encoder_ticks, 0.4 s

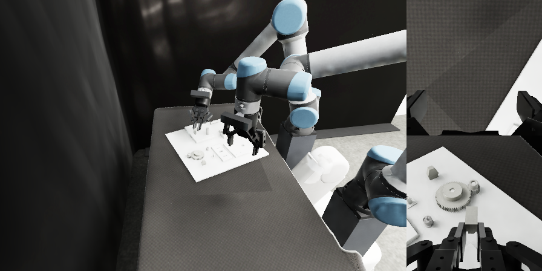R joints -212 -70 121 -133 -41 -101, 565 -221 90, 32 70 -64, 91 -41 0, 11. L joints -213 -92 113 -111 -90 -78, 449 120 207, -1 0 -100, 71 -70 0, 85. Camera 672 709 696, -12 -81 -57, -99 15 -1
-361,1254,3426,538,1585,897,11,-374,999,3337,789,1024,1159,85

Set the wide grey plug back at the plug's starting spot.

-361,1273,3437,424,1561,1014,0,-374,999,3338,788,1024,1159,85
